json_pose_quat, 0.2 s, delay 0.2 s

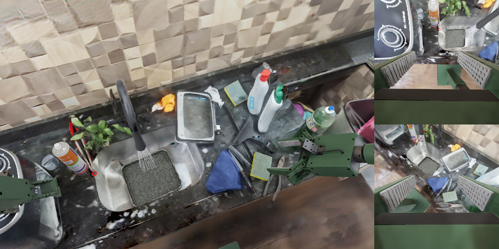R 424 -284 356, 48 41 -78, 65 -76 0, 85. L 510 322 430, 22 -4 -98, 0 -100 4, 85. Base. Camera 253 49 1031, 46 -18 -87, -36 -93 0
{"right": {"position": [0.424, -0.284, 0.356], "rotation": [0.116, -0.884, -0.328, -0.313], "gripper": 0.085}, "left": {"position": [0.510, 0.322, 0.430], "rotation": [0.019, 0.994, 0.004, 0.109], "gripper": 0.085}, "base": [0.000, 0.000, 0.000]}

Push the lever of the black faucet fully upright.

{"right": {"rotation": [0.116, -0.883, -0.329, -0.313]}, "left": {"position": [0.527, 0.320, 0.416], "rotation": [0.001, 0.995, 0.003, 0.105]}}
